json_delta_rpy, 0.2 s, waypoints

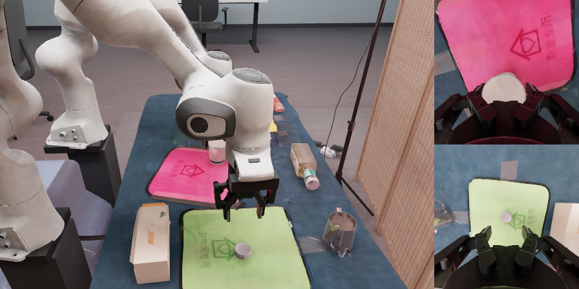R 535 -332 137, 0 0 -100, -100 -9 0, 64. L 496 74 56, 0 0 -100, -86 51 0, 85. Camera 447 -876 659, 4 85 -52, 100 -5 0

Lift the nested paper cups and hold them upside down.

{"right": {"position": {"x": -0.6, "y": 0.0, "z": -0.1}, "rotation": {"roll": 0.0, "pitch": 0.3, "yaw": -0.1}}, "left": {"position": {"x": 4.0, "y": -0.2, "z": -8.0}, "rotation": {"roll": -0.1, "pitch": -0.2, "yaw": -0.7}, "grip": 0.78}}
